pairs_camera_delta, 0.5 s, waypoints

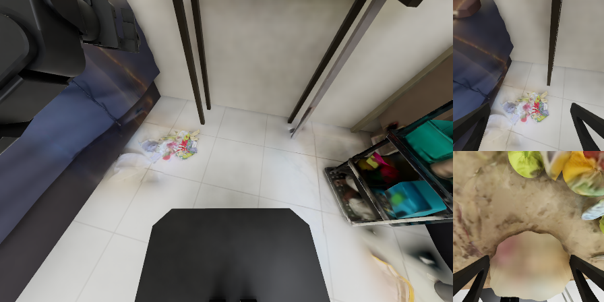R 400 -396 280, 5 38 92, 96 24 -15, 97. L -261 -267 314, -12 -45 88, 99 4 15, 99. Base. Camera 55, 1 -51 -86

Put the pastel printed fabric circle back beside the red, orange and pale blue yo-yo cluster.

R: position x=+3 y=+3 z=+1 rotation rx=+0.1 ry=+0.0 rz=-0.1 grip=-1 | L: position x=+0 y=+0 z=+0 rotation rx=-0.2 ry=+0.0 rz=+0.0 | base forward=+0 left=+0 turn_left=+0.0
